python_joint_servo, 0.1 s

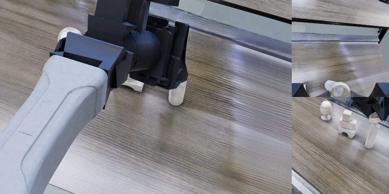R joints 2 82 55 -23 25 -5, 344 -62 126, 60 -40 -69, -17 -91 38, 38. Camera 61 -123 741, 34 13 -93, 36 -93 0
arm.servo_j([0.041, 1.438, 0.969, -0.410, 0.441, -0.084])
arm.gripper.move(0.038)

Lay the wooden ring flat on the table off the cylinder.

arm.servo_j([0.047, 1.426, 0.974, -0.428, 0.457, -0.075])
arm.gripper.move(0.027)
